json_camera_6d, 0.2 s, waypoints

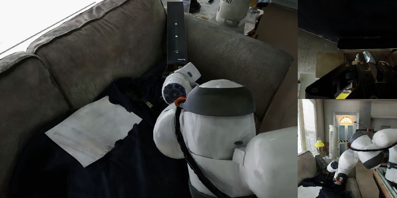R 129 -105 1032, 16 -26 95, -98 -13 13, 14. Camera 818, 0 -67 -74
{"arm": {"position": [0.129, -0.105, 1.032], "rotation": [-0.085, 0.957, 0.279, -0.984, -0.126, 0.130], "gripper": 0.014}}

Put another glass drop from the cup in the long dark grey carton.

{"arm": {"position": [0.131, -0.113, 1.037], "rotation": [-0.087, 0.956, 0.279, -0.984, -0.127, 0.129], "gripper": 0.000}}
